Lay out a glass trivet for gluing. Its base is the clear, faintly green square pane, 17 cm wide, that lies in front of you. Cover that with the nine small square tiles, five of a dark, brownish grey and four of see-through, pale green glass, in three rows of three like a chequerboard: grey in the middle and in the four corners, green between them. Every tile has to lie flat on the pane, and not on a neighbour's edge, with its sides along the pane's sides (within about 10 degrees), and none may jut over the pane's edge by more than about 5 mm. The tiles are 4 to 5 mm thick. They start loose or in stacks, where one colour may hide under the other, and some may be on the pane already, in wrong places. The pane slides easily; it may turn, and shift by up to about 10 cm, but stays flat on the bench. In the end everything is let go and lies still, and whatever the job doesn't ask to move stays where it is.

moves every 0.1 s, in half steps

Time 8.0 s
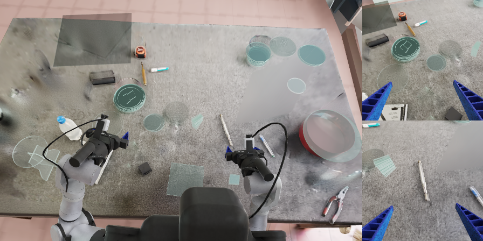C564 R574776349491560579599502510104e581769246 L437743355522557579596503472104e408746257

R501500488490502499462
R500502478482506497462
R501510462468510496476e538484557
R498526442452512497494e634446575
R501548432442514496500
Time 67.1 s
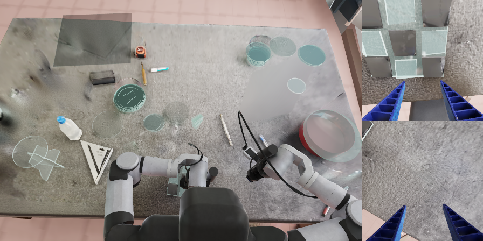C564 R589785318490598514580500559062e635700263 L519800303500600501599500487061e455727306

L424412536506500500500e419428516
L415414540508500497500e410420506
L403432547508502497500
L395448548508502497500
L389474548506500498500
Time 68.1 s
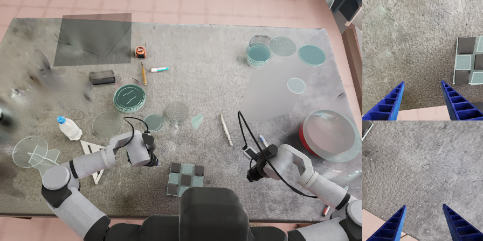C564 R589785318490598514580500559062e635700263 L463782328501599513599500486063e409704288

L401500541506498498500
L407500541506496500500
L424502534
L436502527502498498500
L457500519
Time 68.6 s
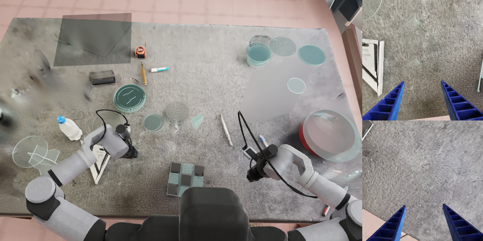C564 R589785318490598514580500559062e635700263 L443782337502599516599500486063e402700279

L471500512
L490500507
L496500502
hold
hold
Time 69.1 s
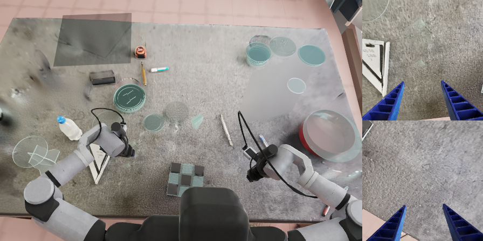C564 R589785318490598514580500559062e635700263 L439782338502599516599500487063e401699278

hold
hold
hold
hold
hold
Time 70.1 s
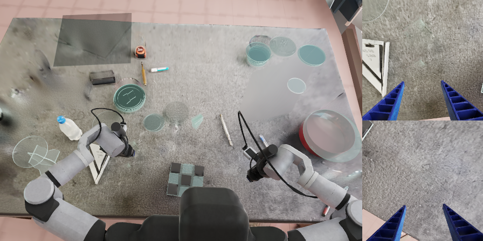C564 R589785318490598514580500559062e635700263 L440782338502599516599500487063e401699278

done
